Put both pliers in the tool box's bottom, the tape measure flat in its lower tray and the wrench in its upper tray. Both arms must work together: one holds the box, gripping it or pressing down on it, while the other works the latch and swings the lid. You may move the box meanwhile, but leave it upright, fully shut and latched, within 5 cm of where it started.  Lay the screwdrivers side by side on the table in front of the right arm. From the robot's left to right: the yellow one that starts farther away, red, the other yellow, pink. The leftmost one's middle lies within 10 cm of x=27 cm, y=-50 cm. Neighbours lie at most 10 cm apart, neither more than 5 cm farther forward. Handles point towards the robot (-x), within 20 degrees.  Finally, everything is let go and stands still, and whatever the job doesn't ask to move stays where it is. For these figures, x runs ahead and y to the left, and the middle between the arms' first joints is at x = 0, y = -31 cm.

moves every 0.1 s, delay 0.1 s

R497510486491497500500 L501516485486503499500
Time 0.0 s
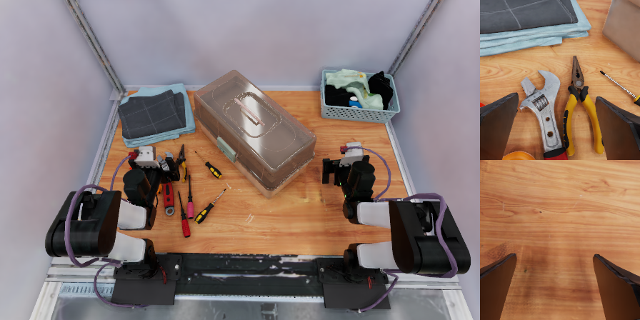C560 R586703357506539592599486500088 L433696359507521598600492495088

R495520471482494499500 L501533470472505498500
R493502466483492499500 L497516469473505497500
R493480467488490499500 L493494475479504497500
R493457471493489499500 L493486476480505497500
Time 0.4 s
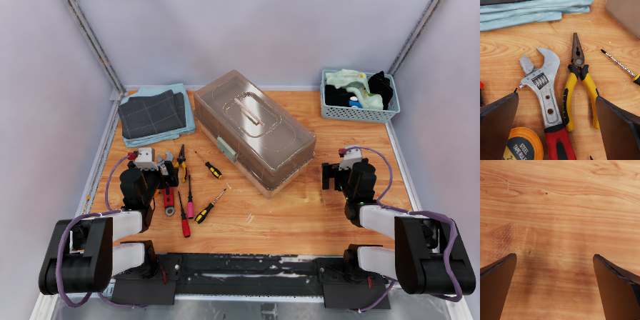C560 R584703349501549587599486506088 L431698352509536593599488494088

R493442476497488499500 L495488472478507497500
R492433476498487498500 L493485467476508497500
R492432472497486498500 L490479465476508496500
R494431470497488497500 L488468463476507496500
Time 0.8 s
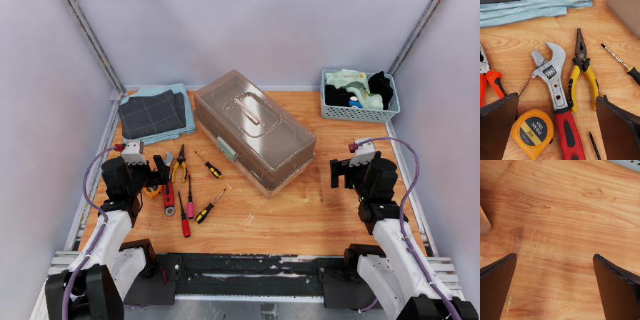C560 R584679345494542591598483514088 L426689347512549586599485495088

R495427472499490497500 L489462461477508496500
R495429477500492496500 L490460458475508495500
R495431482501494496500 L490461455473508494500
R488438491502495495500 L484455463476506495500
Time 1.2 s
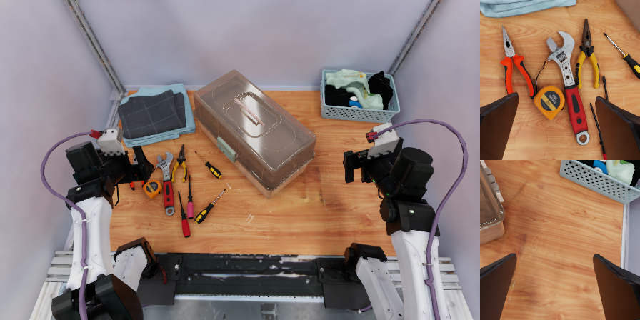C560 R584654339490537592596478519088 L418673340513563576598483497088

R482444498503495495500 L479448472481504496500
R471458508503494495493 L482454481487504498500
R465466515504494496493 L486463488492503498500
R458474523505494496491 L499483489494504497500
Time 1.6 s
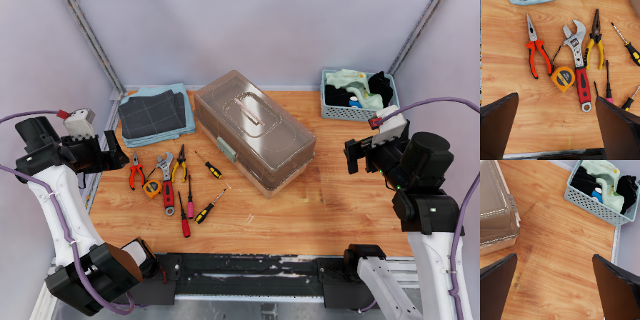C560 R574639340480534592592473530082 L408657337512573567599483501088

R453477528506494498495 L505493490496504497500
R448479534507494499492 L508496493498504497500
R444479537508494500494 L506495496500503498500
R442478539508495500492 L505494498501503499500
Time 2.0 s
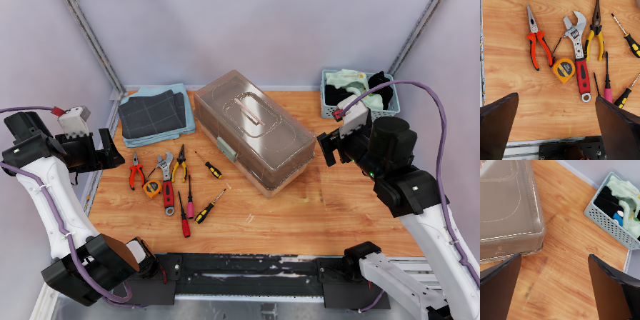C560 R556641347469538587585469544074 L408657334514576564598481501088

R440478540509495501495 L504493499502503499500
R440477540509495501492 L503493500
R441477539509494502495 L502495500
R440475538509494502491 L501498500
